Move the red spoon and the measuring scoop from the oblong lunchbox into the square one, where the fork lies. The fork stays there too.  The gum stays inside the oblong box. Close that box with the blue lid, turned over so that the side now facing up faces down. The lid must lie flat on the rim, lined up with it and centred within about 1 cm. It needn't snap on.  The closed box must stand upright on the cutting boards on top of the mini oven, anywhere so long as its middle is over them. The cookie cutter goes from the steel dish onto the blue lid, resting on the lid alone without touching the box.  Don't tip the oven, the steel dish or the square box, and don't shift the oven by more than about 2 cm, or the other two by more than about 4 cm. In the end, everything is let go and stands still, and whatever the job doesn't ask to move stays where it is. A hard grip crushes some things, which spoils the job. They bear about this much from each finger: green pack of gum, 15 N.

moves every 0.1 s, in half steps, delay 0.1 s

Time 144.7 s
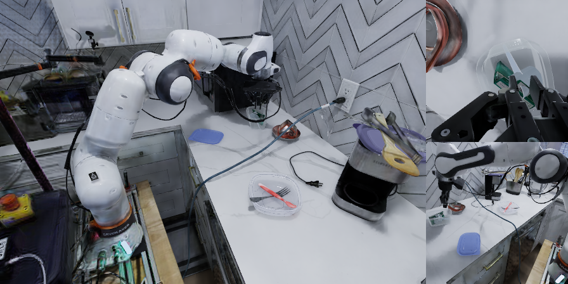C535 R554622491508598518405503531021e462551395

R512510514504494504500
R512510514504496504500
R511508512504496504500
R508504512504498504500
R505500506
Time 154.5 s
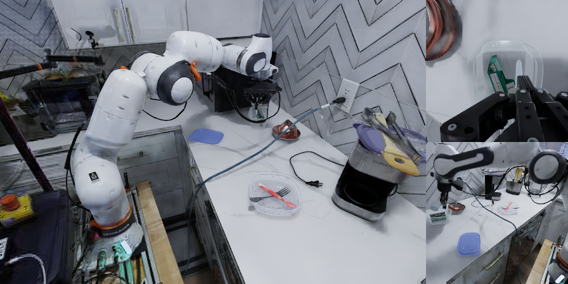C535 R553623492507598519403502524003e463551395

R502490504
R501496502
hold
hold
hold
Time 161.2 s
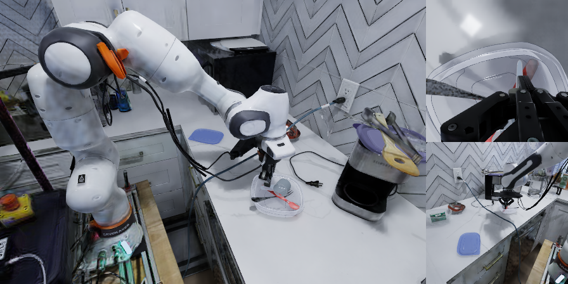C535 R547644379507600496549500587002e435528363

R497500504
R496500502
R496500502
R496500500
R496500500
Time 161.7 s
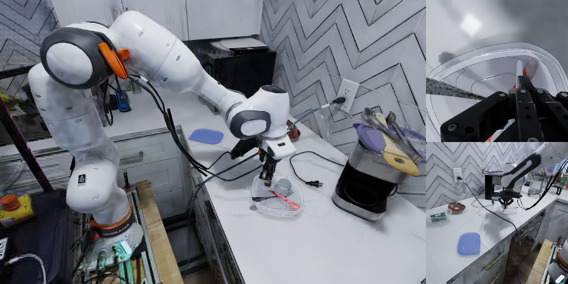C535 R547644380506600496549500587002e436528363

R496500500
R496500500
R496500500
R496500500
R496498500
hold
hold
R497498499500500500514
R497498499500500500514
R497498499500500500513
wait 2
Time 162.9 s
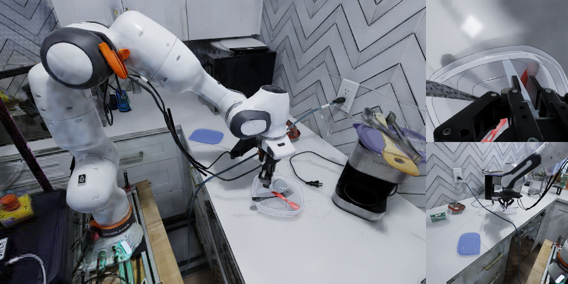C535 R547645380506600496549501587016e435528363

hold
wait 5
R502464499
R500432500
R499392507501496497500
R498364514501492497500
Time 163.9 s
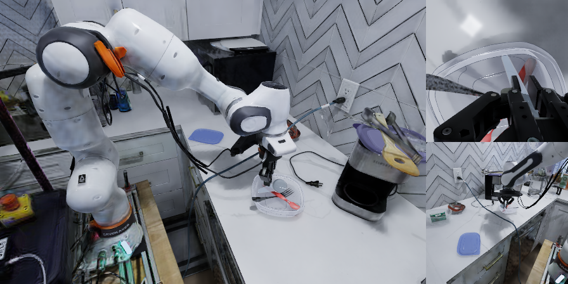C535 R547638380507600497549500587017e432527363

R498374541504480489500
R498394566505466484500
R494432586505456479500
R491460594505450479500
R495482597508448476500
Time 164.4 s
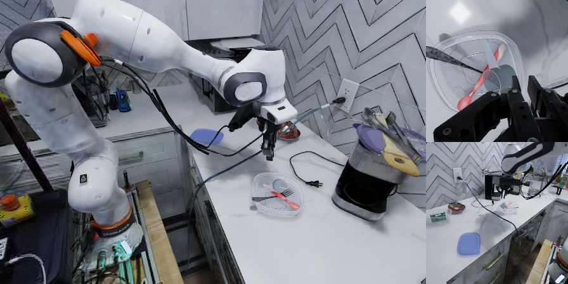C535 R547617391517599501534494594017e422526361

R495494597510448475500
R495498597512448474500
R493496598511448472500
R493494598511448472500
R493492598511450472500
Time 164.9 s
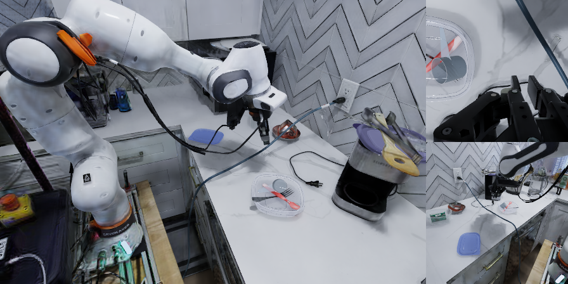C535 R548615409531594512502486599017e419525360

R492492596511450472500
R494492595511450472500
R495494592511450472500
R497496591510450470500
R499500588510450470500
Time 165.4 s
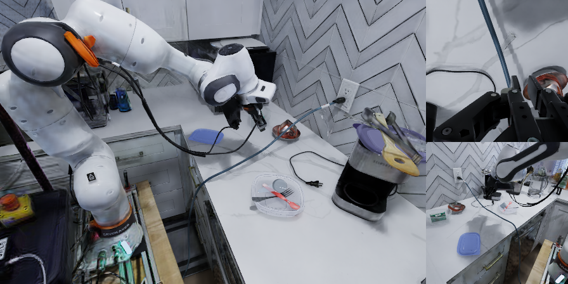C535 R546612428540587529470482594017e419525360

R504504588508450471500
R506508587507452470500
R511512589507452470500
R513516588506452468500
R516518588506454468500
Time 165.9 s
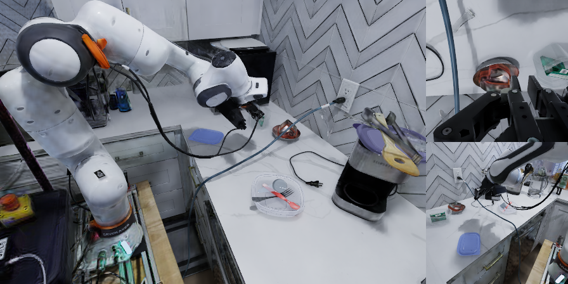C535 R543611446541577548440482578017e422526361

R521516590503454467500
R526516592503456465500
R530518595503456465505
R530524595504456464505
R529530597503454465506
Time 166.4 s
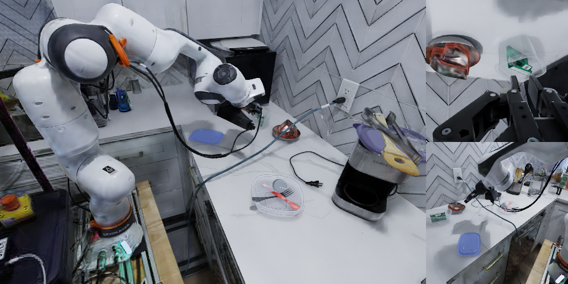C535 R541613463537567565418490557022e429527368

R529534597504454464500
R529536597504454464500
R529538593505458466500
R531532570503470474500
R532532558502474477500
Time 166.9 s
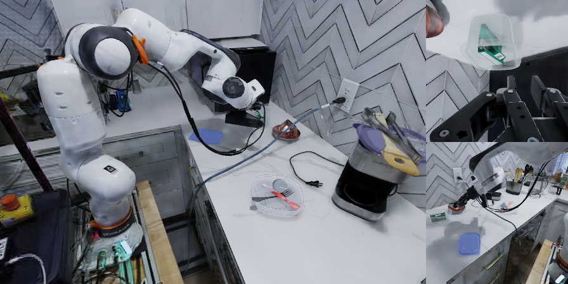C535 R541617480527558577405504531024e435530378

R530528550503476479500
R528526546503478480500
R529526539503482483500
R528524529502488486500
R526522525502490486505
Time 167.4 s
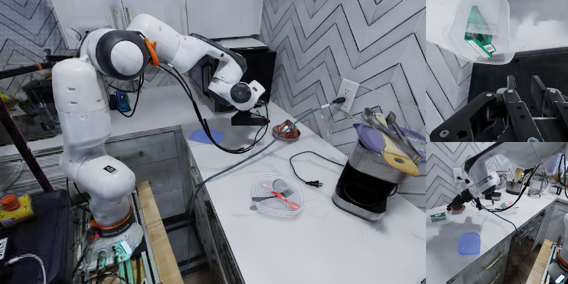C535 R541619489521554581402511518024e439533384

R524520521503490487505
R523520520501490488500
R523522520502492490500
R523522520502492490500
R523522520502492490500
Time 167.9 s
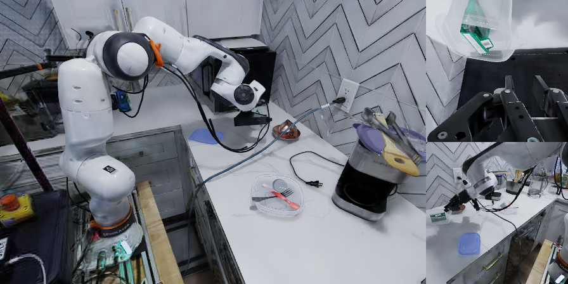C535 R541620492518553583402515512029e441535387

R524520512502496490500
R524518508501498493500
R522518504501500493500
R521516503
R521516501
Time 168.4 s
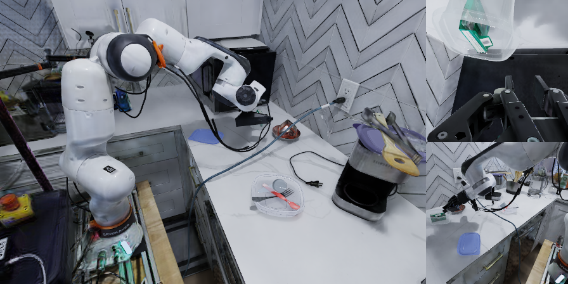C535 R542621494517552584402517510029e442536388

R521516501
R518516500
R513512503
R506506504
hold
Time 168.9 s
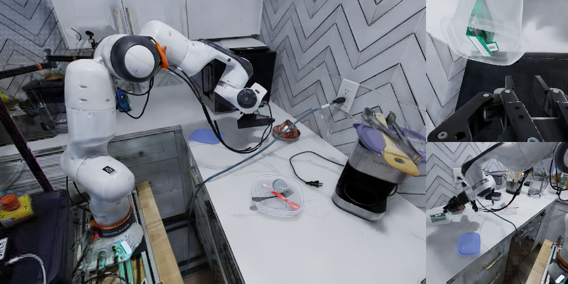C535 R544623494519552584402519510029e443537389

R498496501
R497496499
R496496497
R496498497
R496498497
R496498497
R496498497
R496498497
R496498497
R496498497
R496498497
R496498497
R496498497
R496500497
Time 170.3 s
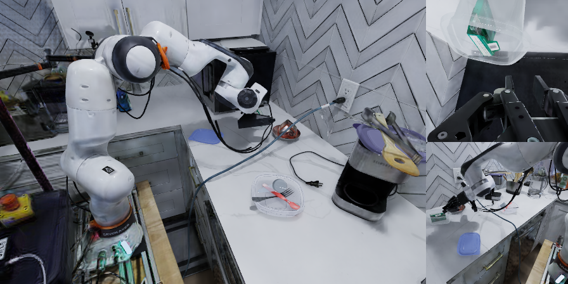C535 R545623494519551584402519510029e443537390

R496500497
R496502497
R496502497
hold
hold
hold
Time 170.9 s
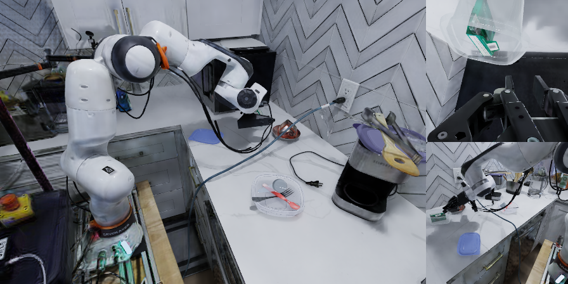C535 R544623494519551584402519510029e443537390

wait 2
R503522514
R505540524500498500500
R508544525
R514552527
R520550530
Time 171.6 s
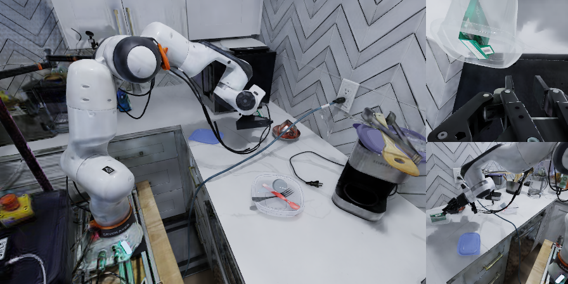C535 R542627495518551584402518510029e444538391

R523544533
R525536532
R526532529
R527528527
R526526525
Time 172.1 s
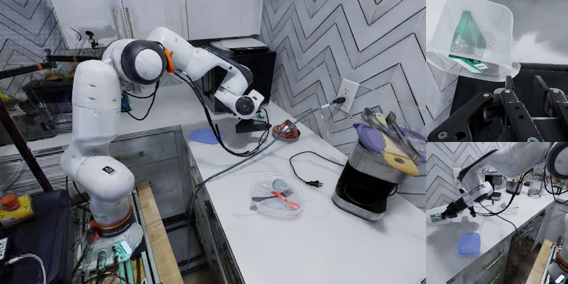C535 R543633498518552584402517510029e446540394

R524524526
R524526526
R523522524
R523518520
R522514518
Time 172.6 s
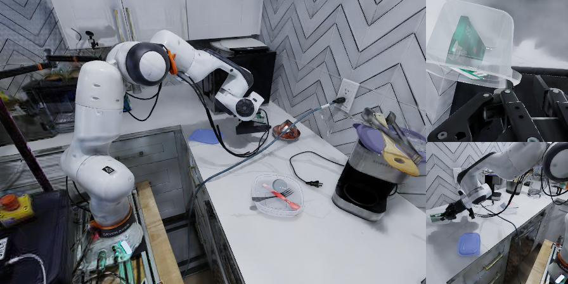C535 R543635500518552584402517510029e447542397

R522510516
R521510514
R519510511501498497471
R513508509500498500471
R507504505500498500474
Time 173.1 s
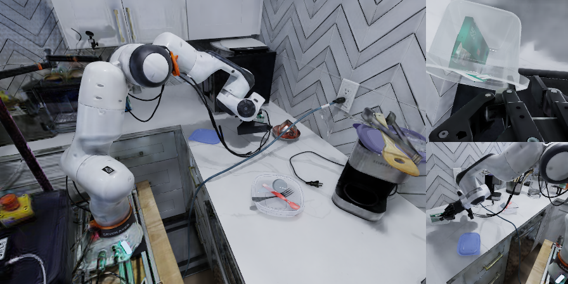C535 R546637502518552584402519509017e448544398

R502500504500498500483
R497498499500498500493
R495498498500498500493
R496498496500498500493
R496498496
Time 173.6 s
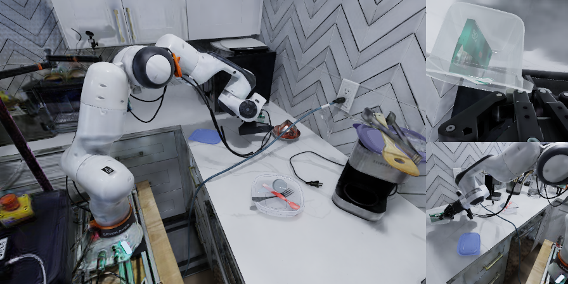C535 R546637502517551584402519509007e449545399

R496498496
R496498496
R496500496
R496500497
R496500496
R496500496
R496498497
R495498498
R495498498
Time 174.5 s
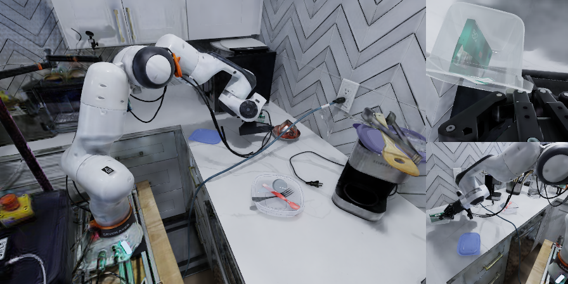C535 R546637502517551584402519508007e449545399

R496498497
R496498497
R496498497
R496498497
hold
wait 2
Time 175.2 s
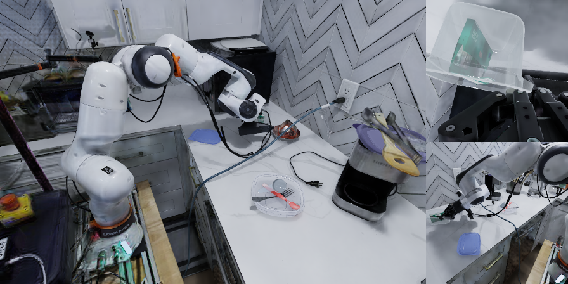C535 R546637502517551584402519508007e449544398

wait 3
R504468498
R504436494
R504398491
R507374487
R505362484
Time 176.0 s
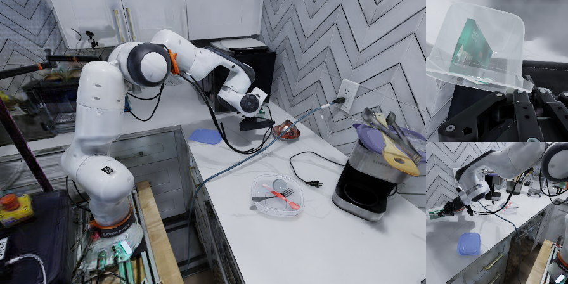C535 R546626501516551584402520506007e447541394

R504360482499506503493
R502358481499506503493
R503356483499506503493
R504352485500506504493
R504348487500506504493
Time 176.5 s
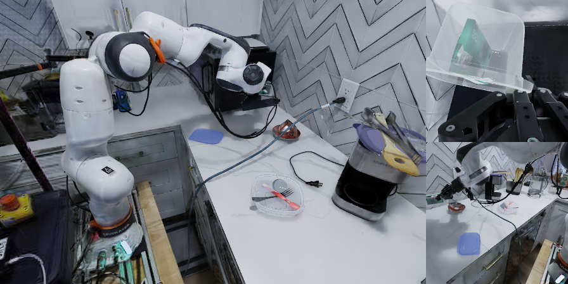C535 R546598498516551584402520506007e440534385

R504346494502506504493
R504344500502504504493
R498346514
R493348526
R481358552500504504493
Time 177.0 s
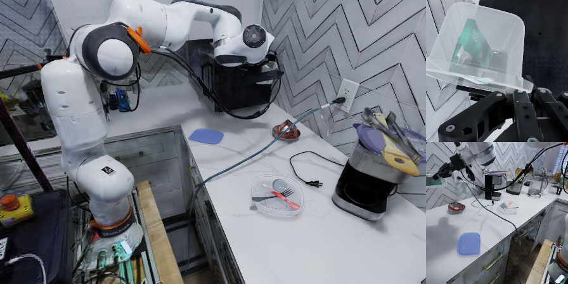C535 R544568496517551584402521507007e435530378

R472366573
R458386599
R450400619
R454430622
R466452618
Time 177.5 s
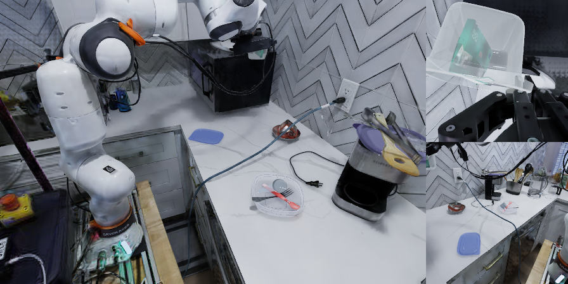C535 R532546509516552584402520506007e433530378

R475470614502506504493
R492482591503506501493
R493480593503506501493
R488478596504508500493
R480472607504508500493
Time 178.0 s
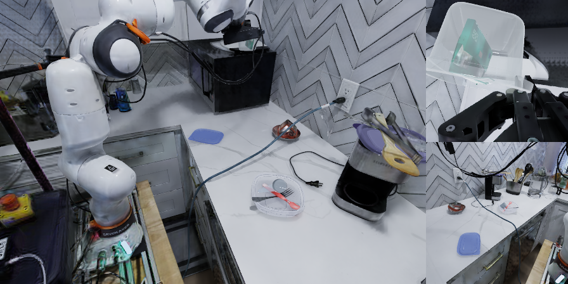C535 R525542522515553584402519505007e434532385

R484476593504506500493
R483478598504506500493
R484480602504506500493
R480480611504506500493
R485484599504506500493
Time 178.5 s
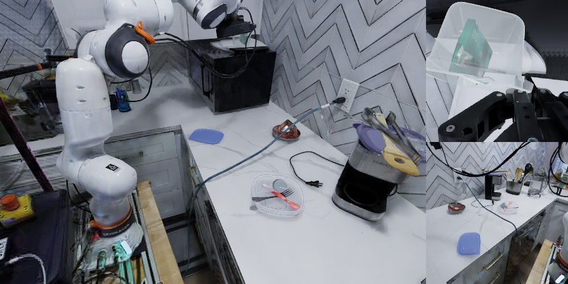C535 R518539534515553583402519506007e436535392

R491494606504506500493
R498504611504506500493
R500510612504506500493
R501510600504504500493
R503520586
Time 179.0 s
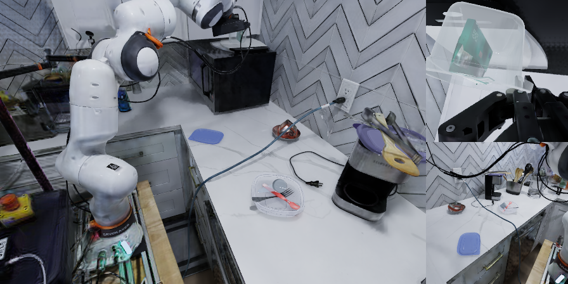C535 R516540547516553583402519507007e439541401

R503524572
R502526562
R501520551
R498518541
R497516535506502499493
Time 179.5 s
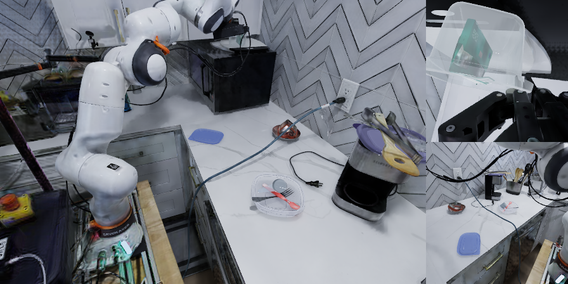C535 R517545553516554583402519507007e441546407

R498514532507502501493
R497518530506502499493
R497522526504502500493
R497526526
R497522524
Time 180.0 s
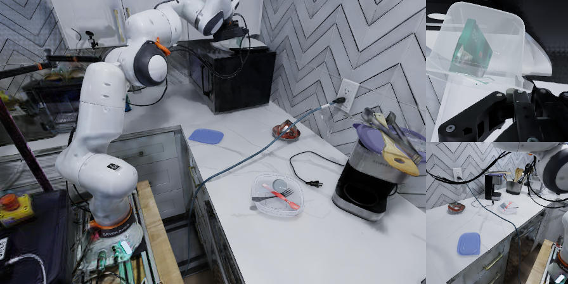C535 R517547554517553583402519507007e441547408

R496516522506502499493
R496510522506502499493
R495508521
R495506521
R493506521
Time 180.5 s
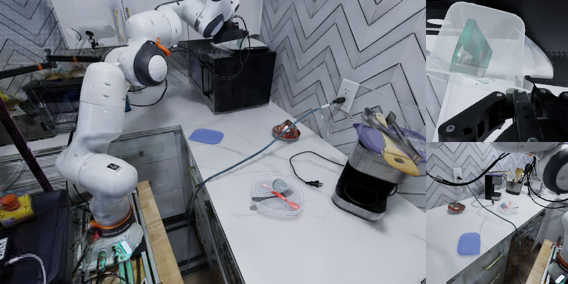C535 R517548555517553583402519508007e441547408

R494506519
R495506516
R496502511
R500500504
hold
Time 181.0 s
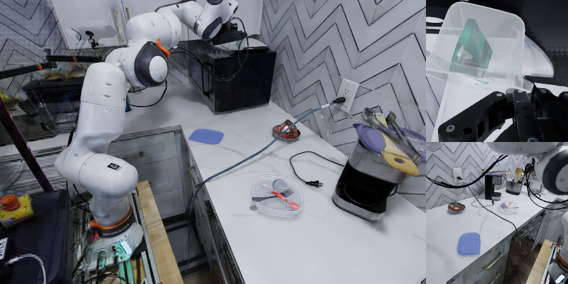C535 R516549557518551584402519509007e441548409

hold
hold
hold
hold
hold
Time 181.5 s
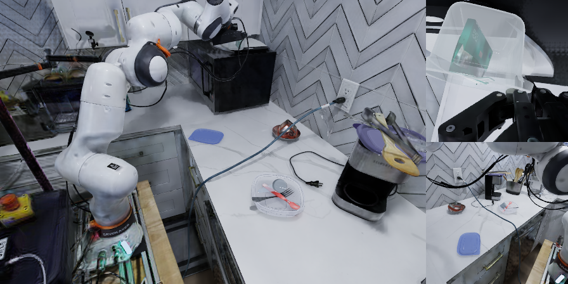C535 R517549557518551584402519509007e441548409

hold
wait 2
R498498501500498500517
R500498500500498500517
R500498500500500500516
R500500500498500501508
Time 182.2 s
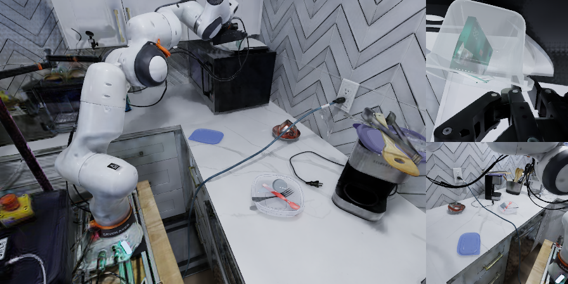C535 R516549557518551584402519509024e441548409

hold
hold
R500504500
hold
hold
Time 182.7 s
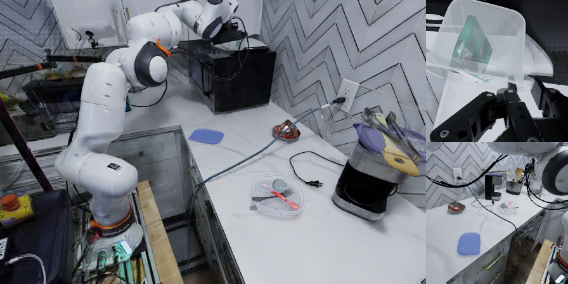C535 R516549557517551584402519508024e441548409

hold
hold
R498474483
R496448466
R493432434497506504500
R491428406493512508500
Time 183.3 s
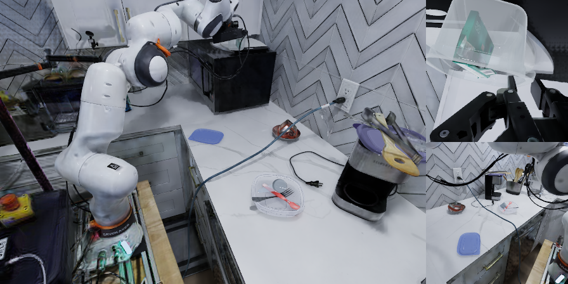C535 R517544555518551584402520509024e440546407

R491452388489520514500
R488484378485526519500
R485512382483526520500
R483530381482526522500
R481536382482528522500
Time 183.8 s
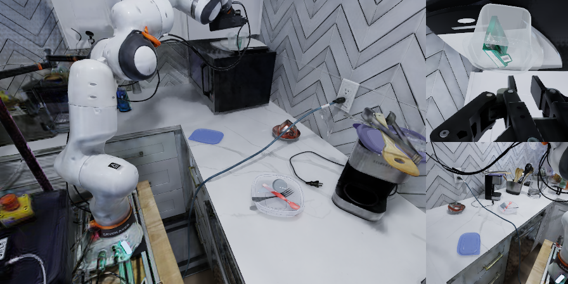C535 R519536539526558577403513522024e436538397

R480536385484526522500
R476544387484526522500
R475554387484526522500
R474560390484526522500
R471572398484522522500
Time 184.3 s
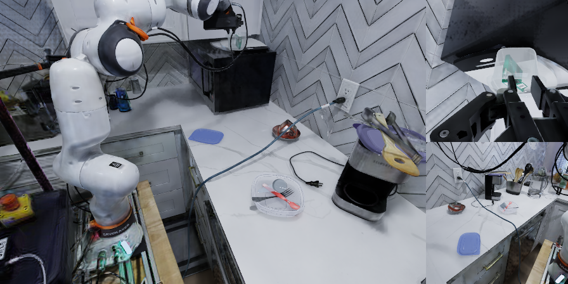C535 R521542521532568565408505539024e432532386

R467580404483520520500
R466588410483520520500
R467568434488514513500
R466572441490510512513
R463578445490510512513
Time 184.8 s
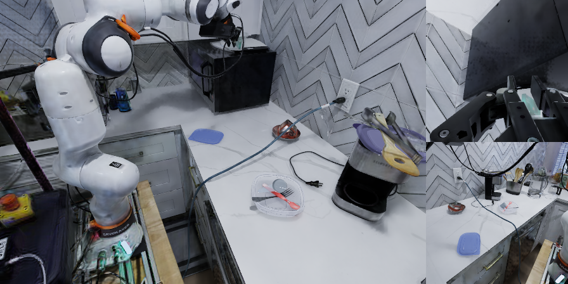C535 R520553509532577555414501550026e429529379

R464590442488510513510
R465570453489508510500
R464574455491506509509
R465578457491506509509
R463592454489508510507
